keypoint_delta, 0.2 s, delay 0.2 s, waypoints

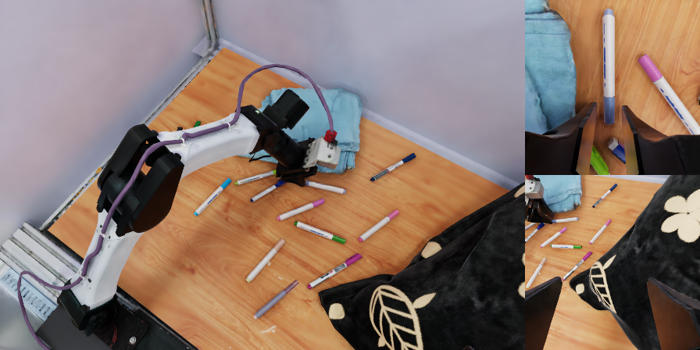R 280 436 -35, 20 38 91, 95 15 -27, 88. L 98 743 345, 67 72 -20, -27 -2 -96, 29. Camera 772, -1 90 43, 100 1 0

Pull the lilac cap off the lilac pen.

R500500500 L494514502502500505498500497
